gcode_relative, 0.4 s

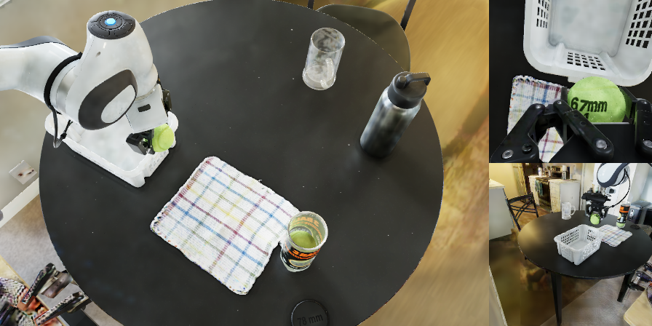R 553 71 162, 1 1 -100, 95 32 1, 65. Camera 332 -373 950, 34 29 -89, 64 -76 0

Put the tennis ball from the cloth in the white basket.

G91 G1 X-1.0 Y46.4 Z-21.4 A-0.2 B-0.2 C-5.9 S26.1
